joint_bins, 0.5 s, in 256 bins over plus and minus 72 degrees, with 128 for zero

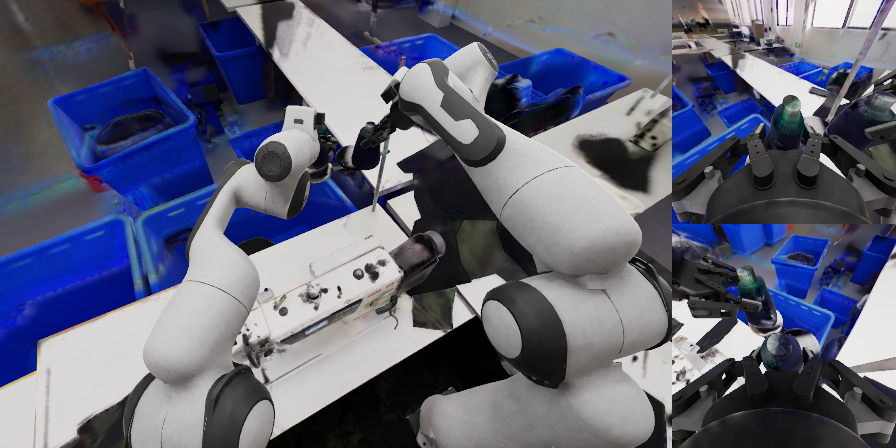R joints -26 6 8 -91 35 119 -110, 684 -384 516, 52 38 -76, 59 -81 -1, 61. L joints -15 42 -31 -61 27 159 -53, 751 -251 514, 68 -55 -49, -63 -78 0, 56. Camera 149 0 1004, 52 -27 -81, -46 -89 0

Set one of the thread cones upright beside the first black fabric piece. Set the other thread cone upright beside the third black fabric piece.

128 128 128 128 128 128 128 62 128 128 128 128 128 128 128 46
